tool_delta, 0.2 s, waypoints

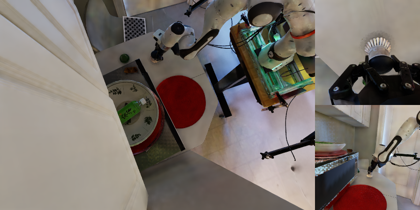R -14 1176 530, -34 94 0, 8 3 -100, 55. Camera 1249, 0 99 15, 100 0 0

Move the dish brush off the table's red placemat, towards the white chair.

R496501519497501503487
